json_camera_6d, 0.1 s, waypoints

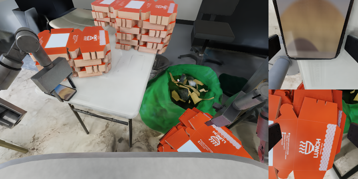R 416 147 675, -2 46 89, 74 -59 32, 94. L -364 18 697, 10 69 72, 35 -70 62, 94. Base. Head 0 48. Camera 555, 0 -66 -75
{"right": {"position": [0.416, 0.147, 0.675], "rotation": [-0.668, -0.666, 0.331, 0.744, -0.585, 0.324], "gripper": 0.094}, "left": {"position": [-0.364, 0.018, 0.697], "rotation": [-0.930, -0.194, 0.314, 0.355, -0.702, 0.617], "gripper": 0.094}, "base": [0.000, 0.000, 0.000], "head": [0.000, 0.846]}

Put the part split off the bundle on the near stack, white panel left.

{"right": {"position": [0.416, 0.146, 0.675], "rotation": [-0.667, -0.667, 0.333, 0.745, -0.583, 0.324], "gripper": 0.094}, "left": {"position": [-0.365, 0.012, 0.687], "rotation": [-0.928, -0.202, 0.314, 0.361, -0.701, 0.615], "gripper": 0.094}, "base": [0.000, 0.000, 0.000], "head": [0.000, 0.846]}
